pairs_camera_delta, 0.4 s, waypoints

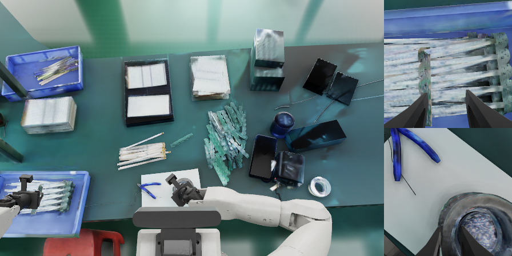R -63 294 1306, -35 11 93, 70 -62 34, 20. L -674 293 1247, 2 -1 100, 100 6 -2, 40. Camera 1368, 0 -47 -88

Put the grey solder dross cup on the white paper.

R: position x=-49 y=+8 z=+5 rotation rx=+0.2 ry=+0.1 rz=+1.1 grip=-20 | L: position x=+1 y=+0 z=+0 rotation rx=+0.0 ry=+0.1 rz=+0.3 grip=+1
